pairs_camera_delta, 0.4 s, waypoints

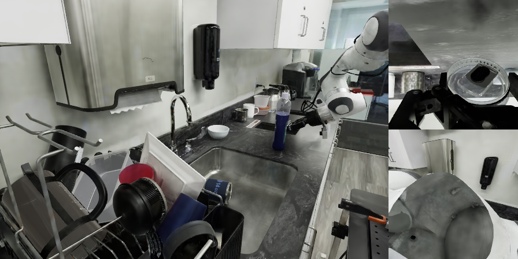R 489 -9 1171, -70 34 63, -58 26 -77, 79. Camera 447, -1 -94 -33

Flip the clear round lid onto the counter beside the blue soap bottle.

position x=+2 y=+18 z=+16 rotation rx=+0.6 ry=-0.5 rz=+0.4 grip=-40
